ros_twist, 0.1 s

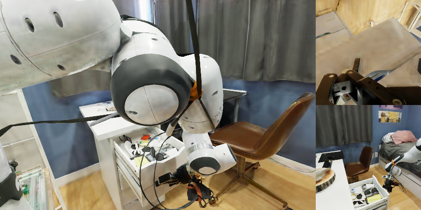R 474 72 -171, -42 66 -62, -84 -2 54, 83. Camera 138 -388 369, 57 77 -28, 79 -61 -6

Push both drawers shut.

twist: {linear: {x: -0.004, y: -0.002, z: 0.005}, angular: {x: 0.00, y: 0.00, z: 0.00}}
gripper: {position: 0.083}
